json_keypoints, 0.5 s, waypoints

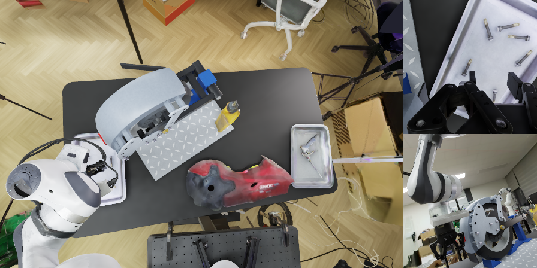R 480 436 134, 2 -2 -100, -40 92 -2, 49. Camera 461 135 904, 15 -15 -98, -13 -98 13
{"arm": {"points": [477.2, 438.2, 254.2, 493.4, 404.8, 135.0, 466.1, 468.0, 133.5]}}

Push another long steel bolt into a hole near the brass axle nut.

{"arm": {"points": [559.7, 513.3, 204.9, 573.3, 480.6, 85.2, 547.0, 544.3, 84.6]}}
